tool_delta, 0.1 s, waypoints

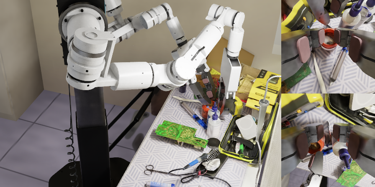R 364 1247 1558, -2 100 2, 2 2 -100, 33. L 311 1229 1603, 45 82 -35, -61 0 -79, 35. Base. Camera 1310, 0 60 80, 100 0 0

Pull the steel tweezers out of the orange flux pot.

R499500502500501500499 L500500500500500499499 B500500500
